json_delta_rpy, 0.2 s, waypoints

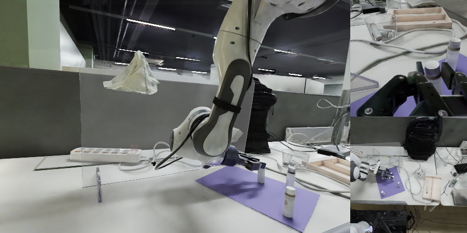R 495 -217 77, -18 -95 -24, -98 20 -6, 32. Camera 47 317 297, 92 -39 -10, -38 -92 5

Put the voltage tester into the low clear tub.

{"arm": {"position": {"x": -18.9, "y": -14.7, "z": 61.4}, "rotation": {"roll": 4.8, "pitch": -5.1, "yaw": -3.3}, "grip": 0.31}}
